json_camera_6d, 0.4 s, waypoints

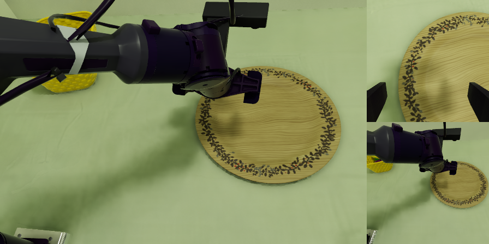R 69 -65 522, 23 4 97, 96 14 -24, 100. Camera 511, -11 -54 -83
{"arm": {"position": [0.069, -0.065, 0.522], "rotation": [0.149, -0.989, 0.009, 0.961, 0.143, -0.236], "gripper": 0.100}}

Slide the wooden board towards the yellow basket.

{"arm": {"position": [0.222, -0.004, 0.490], "rotation": [0.424, -0.885, -0.191, 0.855, 0.461, -0.237], "gripper": 0.100}}
